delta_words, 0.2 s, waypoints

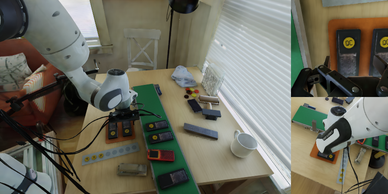R -126 648 475, -1 100 -2, -99 -1 -16, 88. Camera 679, -1 68 74, 100 2 0

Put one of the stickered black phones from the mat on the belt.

R right 4 down 11 away 4 tipaway 1 ccw 1 open 1
